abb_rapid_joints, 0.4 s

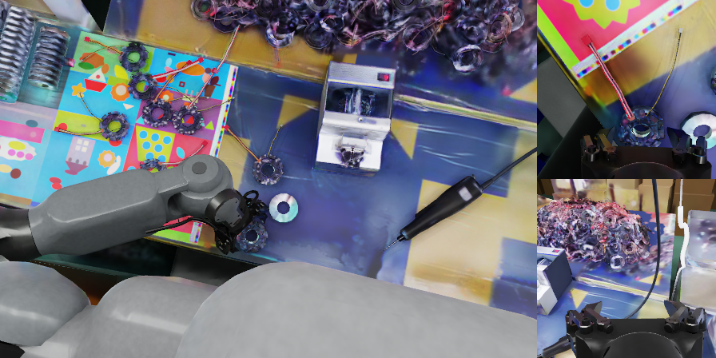R joints 84 -75 -85 116 4 -30 -78, 297 -463 269, 78 28 -57, 34 -94 0, 89. L joints 50 -47 30 -112 -141 -23 -71, 189 69 24, -13 -22 -97, 86 -50 0, 75. Camera 108 12 1133, 18 4 -98, 23 -97 0
T_ROB_R: MoveAbsJ [83.7,-74.9,-84.6,115.9,4.5,-29.9,-77.8], vmax, fine, tool0;
T_ROB_R: g_MoveTo 89.4;
T_ROB_L: MoveAbsJ [50.3,-46.5,29.5,-112.0,-141.3,-22.5,-71.3], vmax, fine, tool0;
T_ROB_L: g_MoveTo 75.3;

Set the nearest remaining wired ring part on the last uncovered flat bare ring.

T_ROB_L: MoveAbsJ [50.2,-40.6,26.3,-115.9,-146.7,-23.2,-70.9], vmax, fine, tool0;
T_ROB_L: g_MoveTo 75.7;
